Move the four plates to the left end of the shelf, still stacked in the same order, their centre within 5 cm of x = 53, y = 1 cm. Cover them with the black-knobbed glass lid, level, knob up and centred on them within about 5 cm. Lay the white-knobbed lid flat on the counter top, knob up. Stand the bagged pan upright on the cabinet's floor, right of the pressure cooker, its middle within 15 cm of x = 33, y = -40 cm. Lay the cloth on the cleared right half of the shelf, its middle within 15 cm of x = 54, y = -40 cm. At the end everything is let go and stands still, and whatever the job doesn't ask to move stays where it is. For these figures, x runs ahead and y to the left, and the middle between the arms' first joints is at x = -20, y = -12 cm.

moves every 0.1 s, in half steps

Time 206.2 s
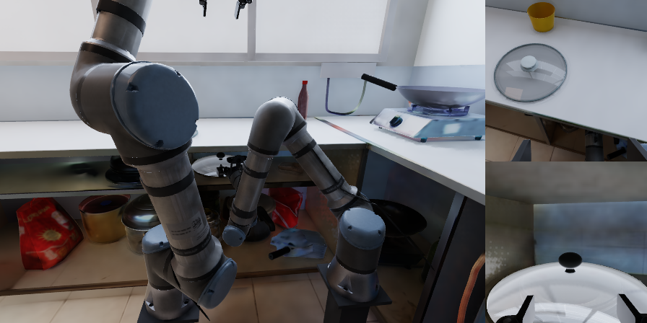C521 R483606521470502596596500530078 L484467438477577560594500535088

R503500492
R503500490
R503498492
R501498494
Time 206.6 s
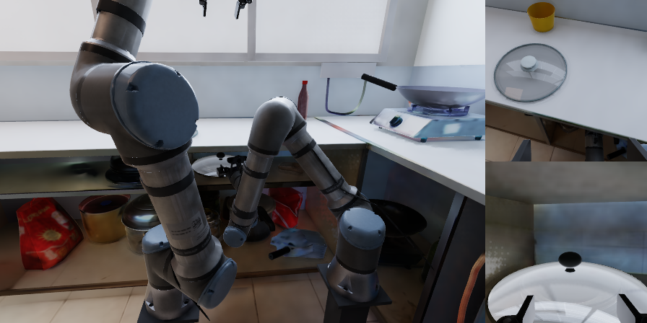C521 R483606520470502596596500530078 L484467438477577560594500535088

R502498496
R500500496
hold
hold
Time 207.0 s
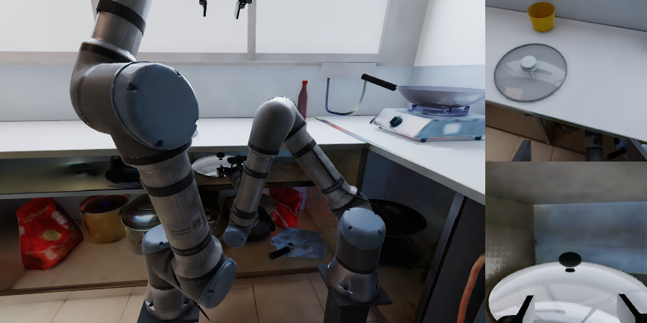C521 R483605520470502595596500530078 L484467438477577560594500535088

hold
hold
hold
hold
